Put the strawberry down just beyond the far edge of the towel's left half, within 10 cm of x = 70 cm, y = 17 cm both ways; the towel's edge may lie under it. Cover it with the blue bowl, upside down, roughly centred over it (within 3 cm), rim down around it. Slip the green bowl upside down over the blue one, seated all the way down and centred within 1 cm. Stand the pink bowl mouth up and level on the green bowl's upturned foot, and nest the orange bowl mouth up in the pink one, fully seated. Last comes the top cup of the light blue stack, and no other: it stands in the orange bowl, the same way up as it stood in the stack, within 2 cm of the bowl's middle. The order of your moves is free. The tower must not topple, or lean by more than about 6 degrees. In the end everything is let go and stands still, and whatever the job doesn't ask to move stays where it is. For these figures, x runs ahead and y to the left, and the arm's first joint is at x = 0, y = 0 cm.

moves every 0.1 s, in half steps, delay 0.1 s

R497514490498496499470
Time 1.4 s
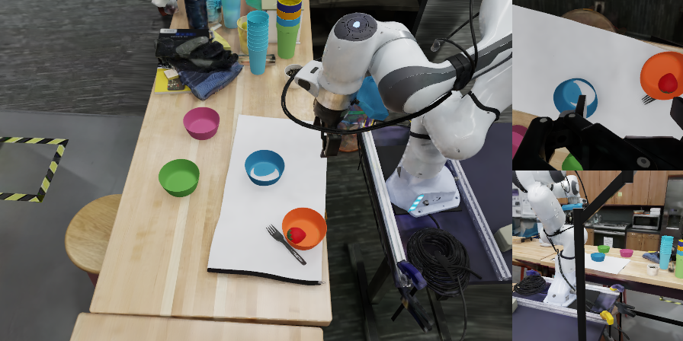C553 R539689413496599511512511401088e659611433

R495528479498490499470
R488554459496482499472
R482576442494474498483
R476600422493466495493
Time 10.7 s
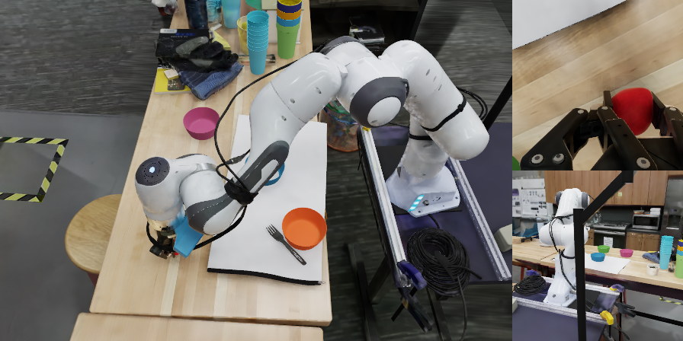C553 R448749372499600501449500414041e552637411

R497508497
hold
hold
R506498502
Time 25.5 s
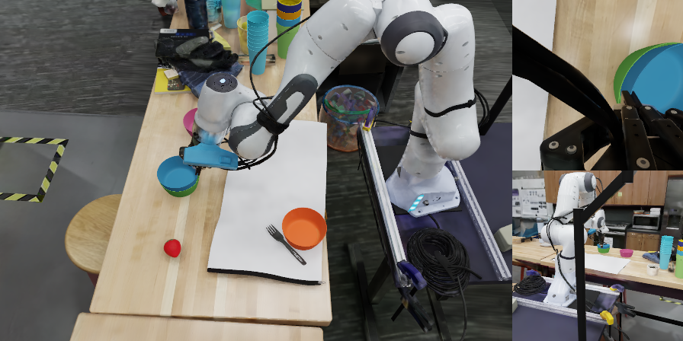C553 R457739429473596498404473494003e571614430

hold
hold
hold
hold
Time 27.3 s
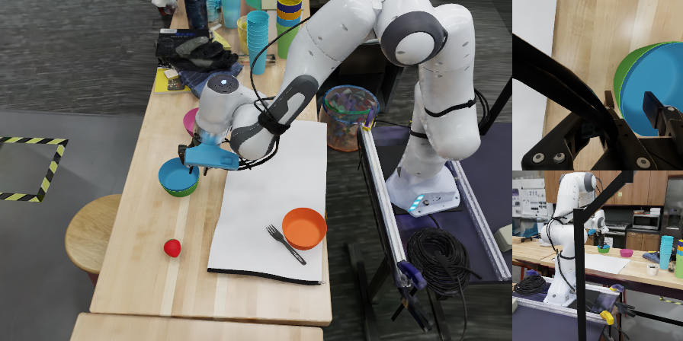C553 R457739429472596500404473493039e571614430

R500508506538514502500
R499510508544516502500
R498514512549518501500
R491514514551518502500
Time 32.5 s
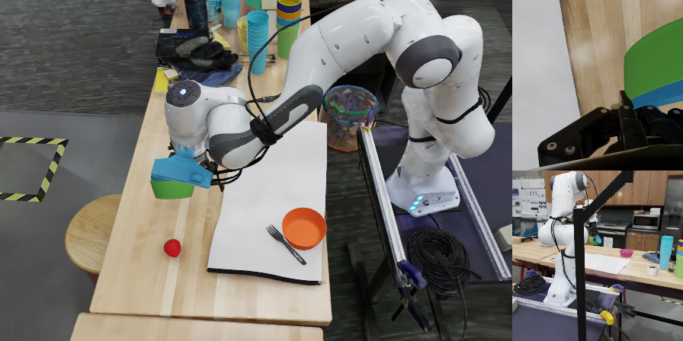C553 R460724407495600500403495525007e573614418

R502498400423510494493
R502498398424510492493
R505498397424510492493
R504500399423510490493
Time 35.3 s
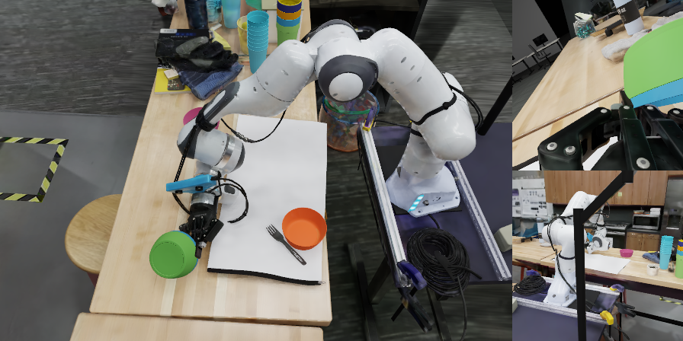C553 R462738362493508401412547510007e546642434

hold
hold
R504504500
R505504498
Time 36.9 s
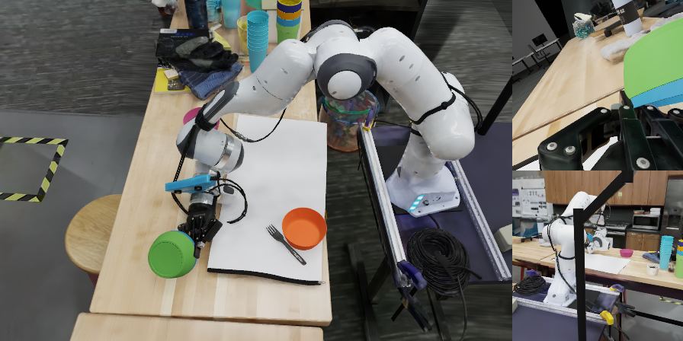C553 R462738362493508401412546510007e545643435

R504498500499500497513
R503498499499500497513
hold
R502508516510500502500
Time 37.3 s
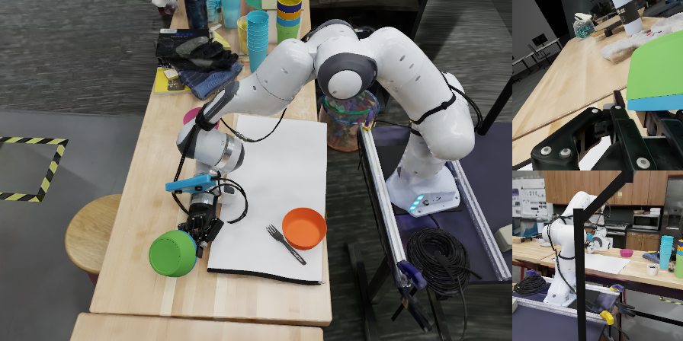C553 R462738362493508401412546510020e546642435

R504516529522500504500
R503524542532498512500
R504524546536496518500
R504526544539492526500
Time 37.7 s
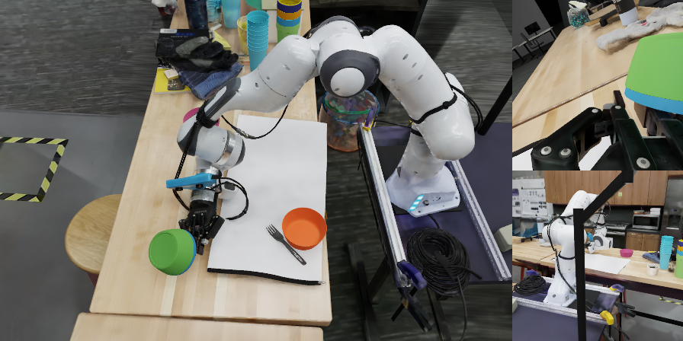C553 R462740366492517402411543514020e547640435

R506530541540490530500
R509532538538486536500
R509532538537484538500
R508530540536482539500
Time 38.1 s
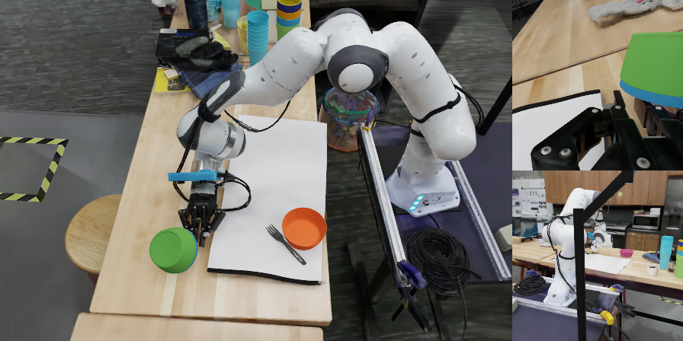C553 R462744372493535406405527517020e550635434

R508528541534480539500
R507520550530482533500
R508514559526484527500
R506488562532488518500
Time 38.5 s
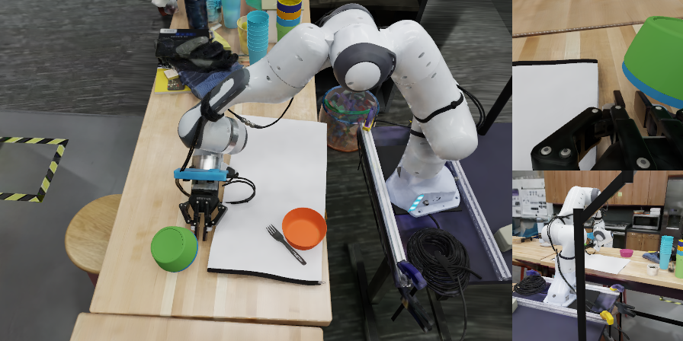C553 R463748380494550413401506511020e553631432

R506464562537492510500
R507436554545494504500
R508416546549496500500
R509434527537500499500
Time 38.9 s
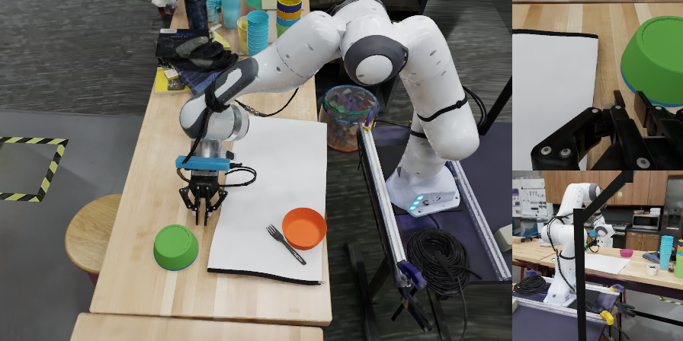C553 R463743390495563423400501507020e558625431

R508460512522502500500
R511492506510502497500
R508514507506502496500
R503520508
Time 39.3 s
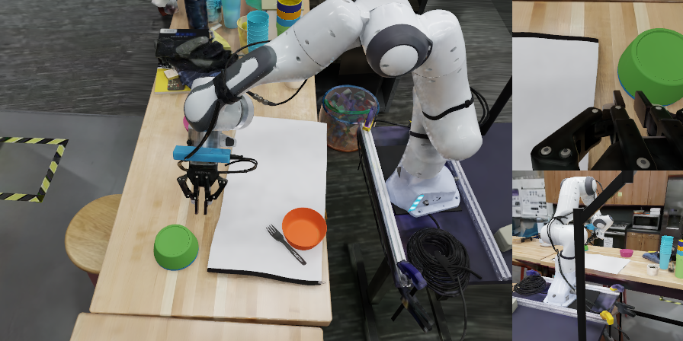C553 R464734391494571430400499507020e565618428

R499516504
R496510499
R493508495
R493506497
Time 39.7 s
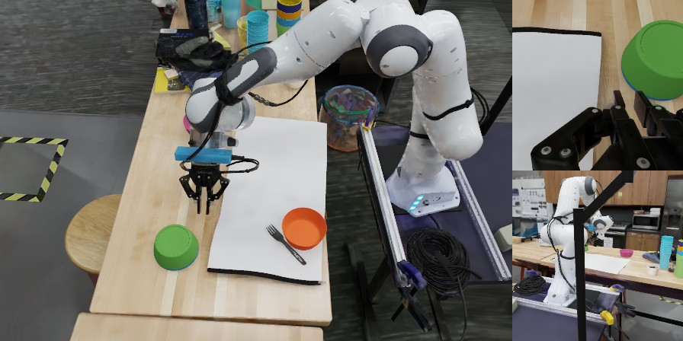C553 R465736392495573431400500508020e565618428

R492504499
R493502502
R491500501
R492498499
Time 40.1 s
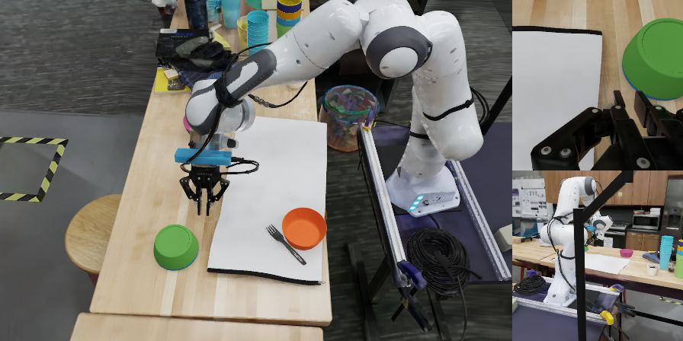C553 R465736392495573432400500508020e565619428

R494498498
hold
hold
hold
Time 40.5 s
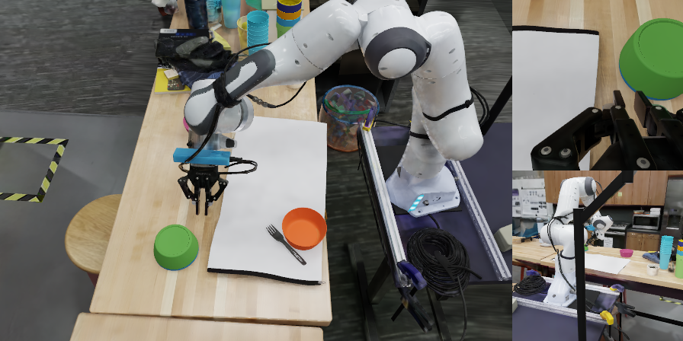C553 R464736392494573432400500508020e564619428

hold
hold
R498498516504492500516
R494496534509486499516
R482494570520476499514
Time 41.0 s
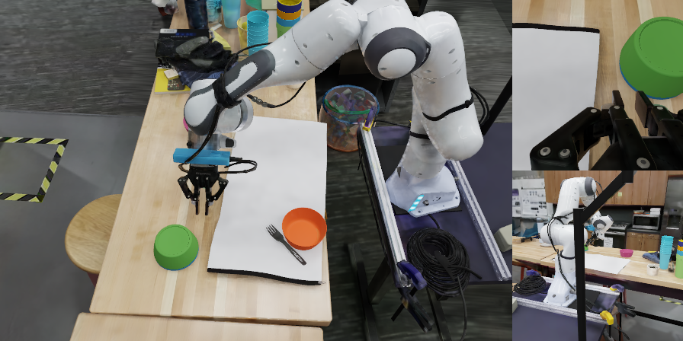C553 R464737393496574433400500506027e564619428

R472490601526468499500
R463490631534460500500
R456490648539454500500
R453492658543450499500
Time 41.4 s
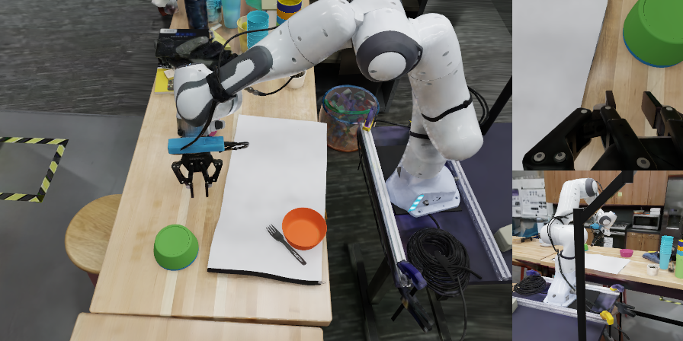C553 R461735409506584447401500489036e561622429

R448494658546446498500
R447496657546442498500
R445496657543440499500
R444496658543440499500
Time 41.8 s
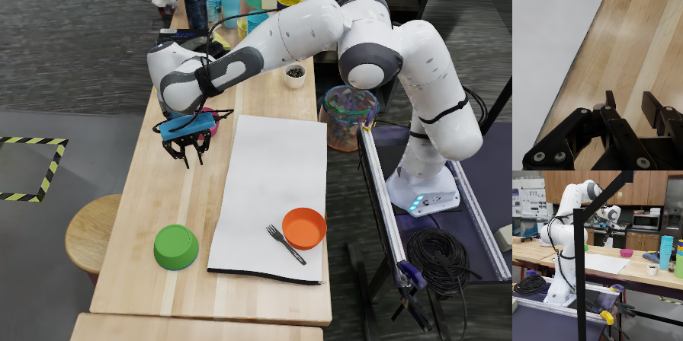C553 R455733434517595474406507466036e555628431

R445496661544438497500
R449494652540442496500
R451494640537446497500
R461496609529456496500
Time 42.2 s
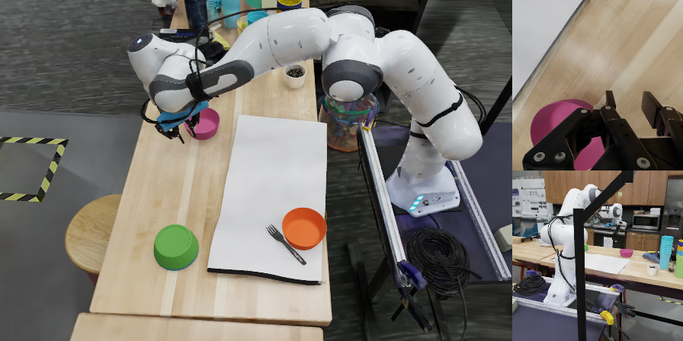C553 R448732458520598503419519445036e549636431

R470496585520462497500
R479496550510474497500
R484498526503482497500
R489498513501488498500
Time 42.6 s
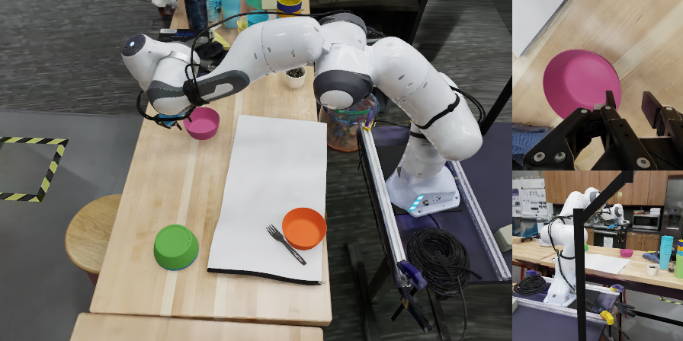C553 R444731471520596519427527437036e546641432

R493498508498490499500
R498498506496490499500
R498498506496490499500
R499498504496492499500
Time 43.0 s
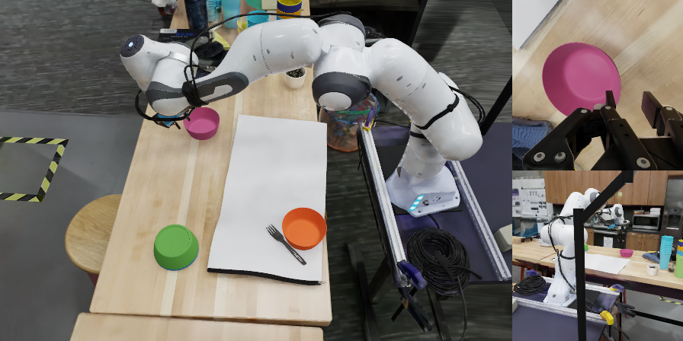C553 R444731471520596520429528435036e545642432

hold
hold
hold
R501502496
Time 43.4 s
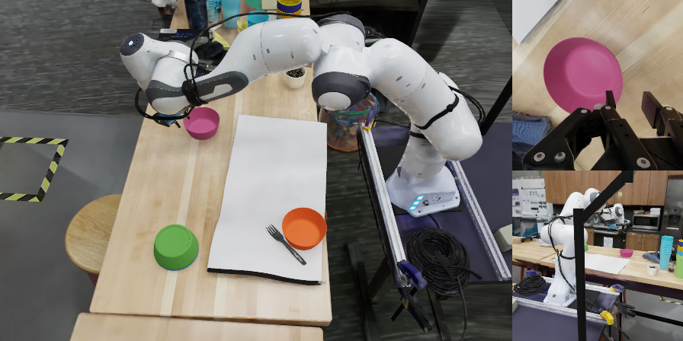C553 R443731472519596520431528433036e545642432

R501502496
R501500496
hold
hold
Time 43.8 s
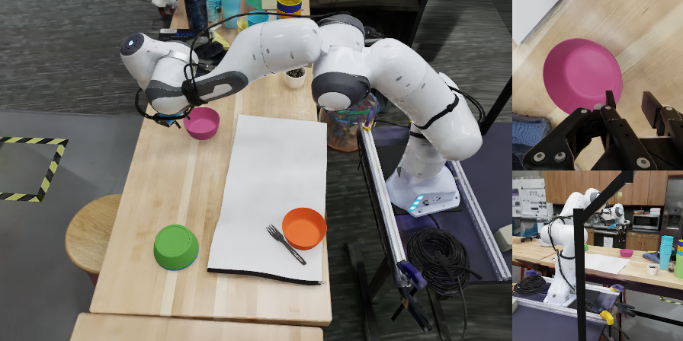C553 R443731472520596519431527433036e545643432

hold
R504518501
R507536505
R509556510
R512572513
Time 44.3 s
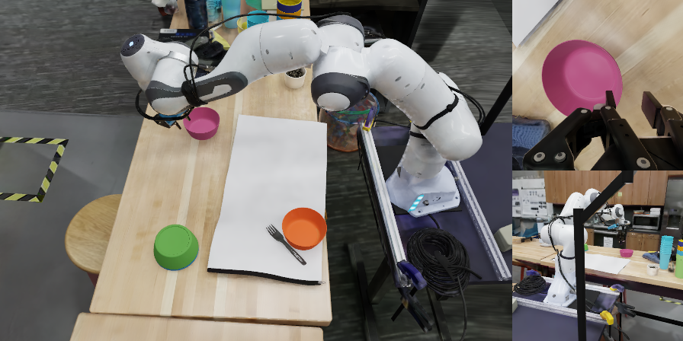C553 R444734472521596519431528433036e545644433

R510570512
R511562511
R507538505
R504518501
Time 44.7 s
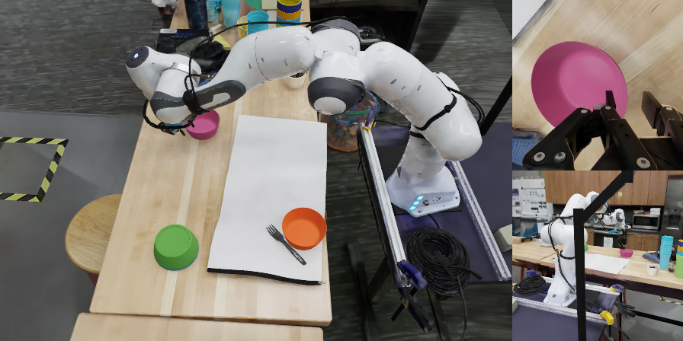C553 R445743474522596519431529433036e544646433

R501506498
hold
hold
R503502497
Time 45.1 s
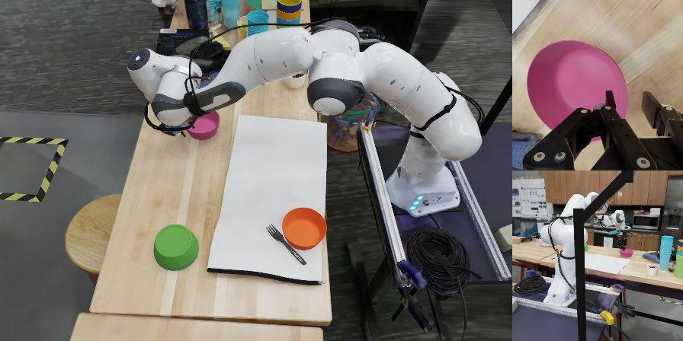C553 R445744474521596519431528433036e543646433

R508500497
R508496495
R507494494
R505494493
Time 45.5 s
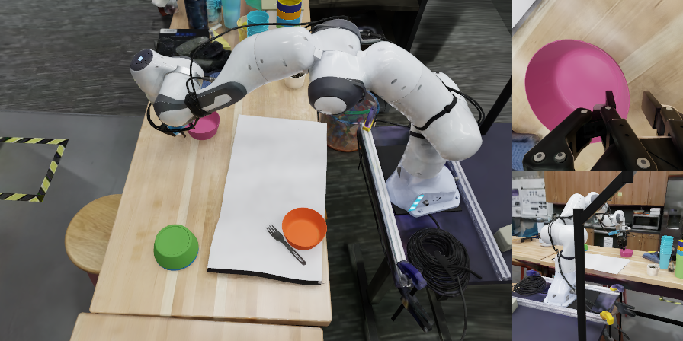C553 R445745475520596519431527433036e544645433

R501498496
hold
hold
R497504503
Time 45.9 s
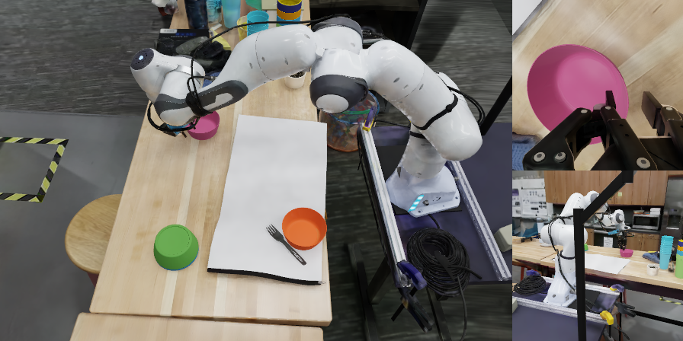C553 R446744474520596519431527433036e544644432

R497502503
R497502503
R497502503500500500464
R497500503500500500464
R497500503500500500467
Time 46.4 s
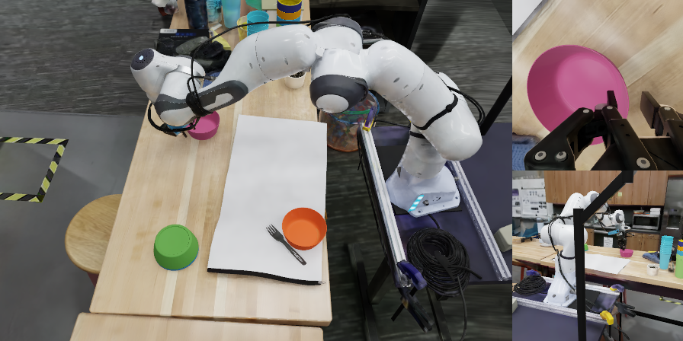C553 R446744474520596519431527433028e544644432

R497500503500500500477
R497500503500500500487
hold
R497480497
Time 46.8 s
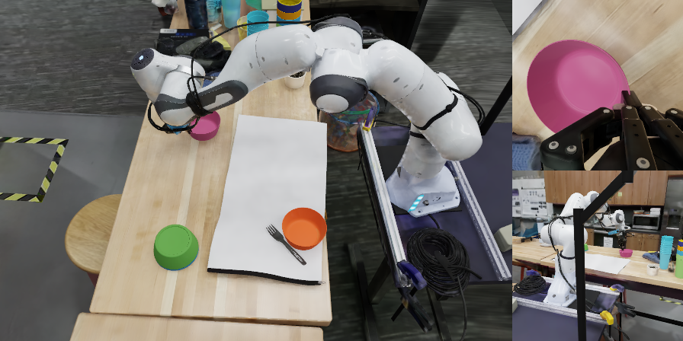C553 R446744474520596519431527433003e544644432

R496458494
R500446466500492500497
R506438440501484498497
R515444394501474496497
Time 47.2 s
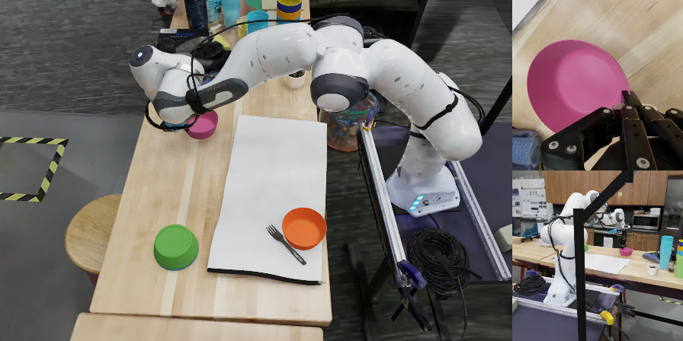C553 R444741472517597519432525432003e545643432

R523452361502466494497
R531460339503460493497
R535464334504456495497
R537466336504454495497
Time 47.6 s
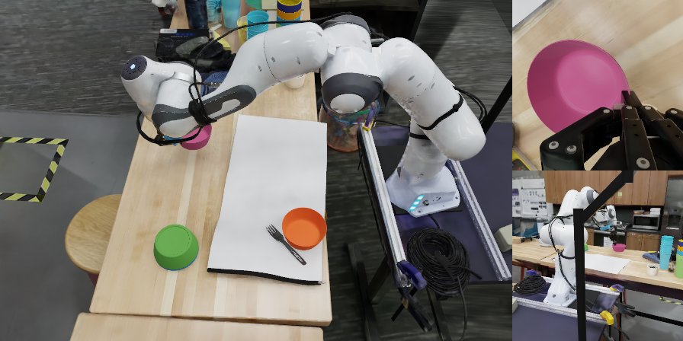C553 R443734451514597521444525421003e549637425

R536466343503454497497
R533466346503454499497
R530468349503456499497
R529468351503456499497
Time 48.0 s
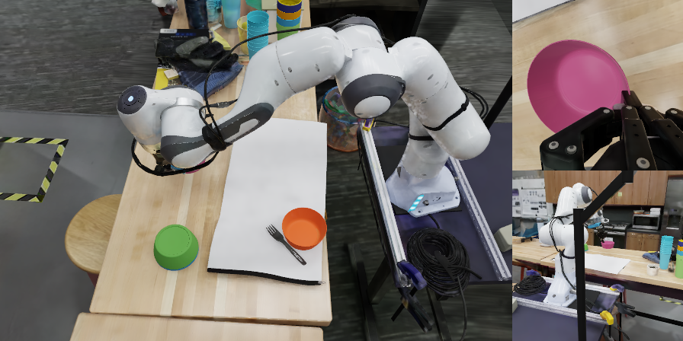C553 R445730424510597524465526410003e554632415

R526470352502454501497
R525472351504454500497
R522474352504454500497
R518478351504454500497
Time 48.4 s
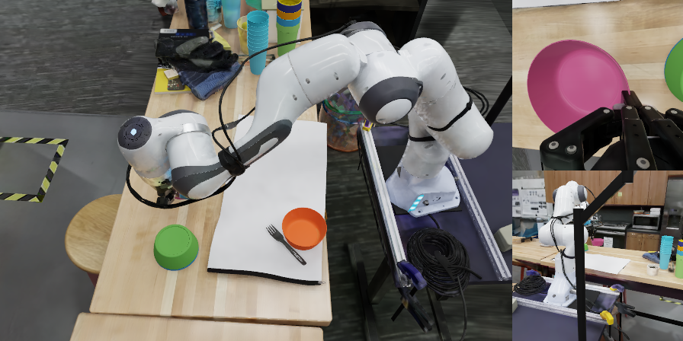C553 R447726398504597525487525404003e558630408

R513480349504454501497
R507486357504456501497
R501492363506460502497
R496500393506468500497
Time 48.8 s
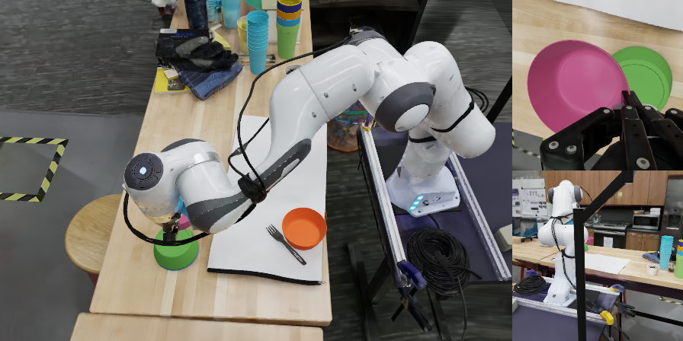C553 R451723370497597524512524404003e560630402

R491506417506474500497e482540469
R488508457507484498497
R489506485507492498497
R490502505507496498497
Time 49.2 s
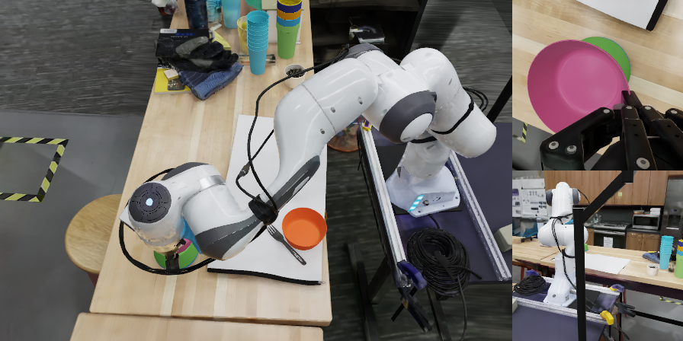C553 R451724359493597524522525406003e560633398

R492500510507498498497
R495498509507500498497
R498500506505500498497
hold
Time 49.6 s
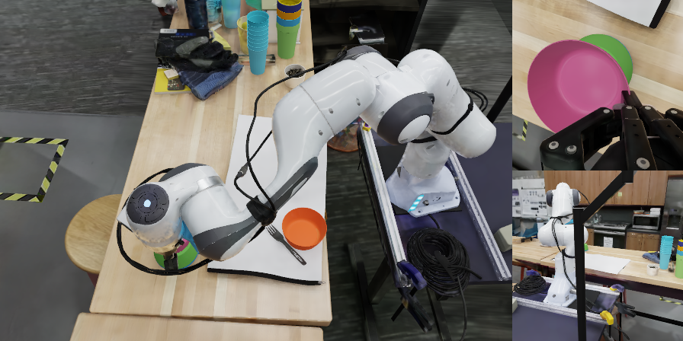C553 R450724360493597525523526406003e559634398

hold
hold
hold
hold
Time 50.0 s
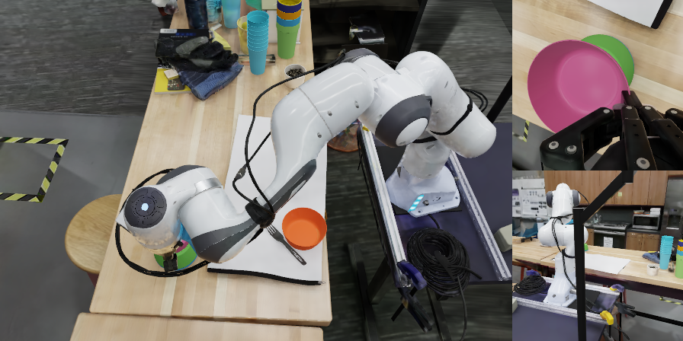C553 R450724360494596526523527406003e559635397

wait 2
R499510502
R499522504
R499530504
R499534502
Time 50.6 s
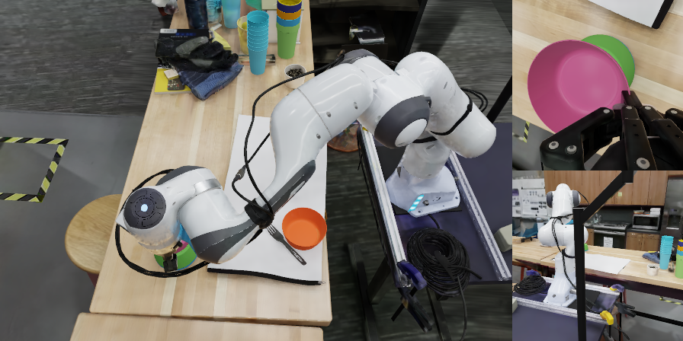C553 R450726360494596527523527407003e558636397

R498526499
R495516496
R495508496
R493504495
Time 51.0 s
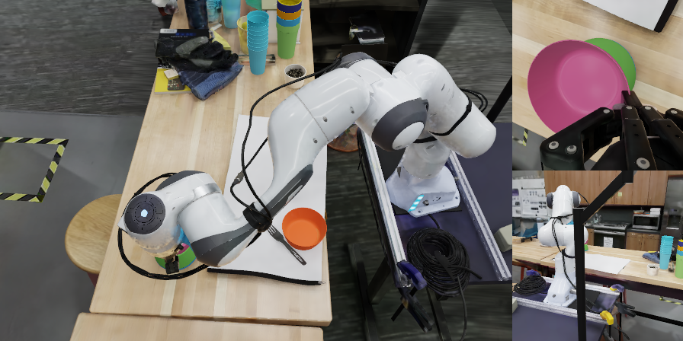C553 R451729361496596527523528407003e557637397

R493502495
R493502495
R497504497
hold
